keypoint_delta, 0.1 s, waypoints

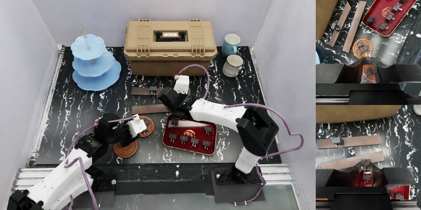R 91 855 498, 9 63 77, 99 -2 -11, 31. L -94 846 341, 68 58 45, 41 21 -89, 31. Camera 946, 0 87 49, 100 0 0

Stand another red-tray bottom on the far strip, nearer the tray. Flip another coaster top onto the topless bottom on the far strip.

R465493567499499497477501504 L513486509516444541520438516
